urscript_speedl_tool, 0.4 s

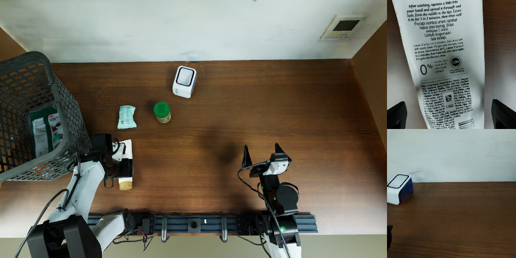R 220 674 196, -10 7 99, 99 6 9, 100. L -296 816 145, 0 100 6, 99 0 10, 74. Camera 860, -2 93 37, 100 2 0

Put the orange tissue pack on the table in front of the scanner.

speedl(in_tool([0.000, 0.000, 0.000, 0.00, 0.00, 0.00]), a=5) # right
rq_move(1) # right
speedl(in_tool([0.022, -0.029, -0.238, 0.19, 0.17, -0.30]), a=5) # left
rq_move(66) # left
